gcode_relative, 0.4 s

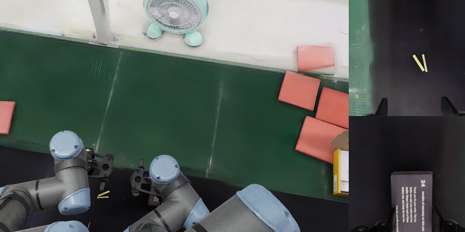R 399 -6 29, 0 0 -100, 100 2 0, 50. L 397 235 97, 0 0 -100, -100 -2 0, 71. Camera 89 -87 1393, 40 7 -91, 17 -98 0

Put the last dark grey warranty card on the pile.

T1 G91 G1 X-0.5 Y-0.2 Z18.1 A0.0 B0.0 C-0.2 S64.9
T2 G91 G1 X0.0 Y0.0 Z-0.4 A0.0 B0.0 C0.0 S70.7
